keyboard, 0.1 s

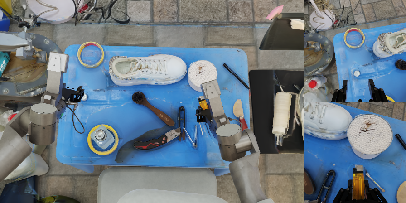R 172 1226 282, -16 82 55, 96 0 27, 23. L -239 1094 312, 10 82 57, 98 0 -18, 44. Camera 1281, 0 97 24, 100 0 0

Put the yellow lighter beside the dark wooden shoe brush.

R> a26 s7 q4 x23
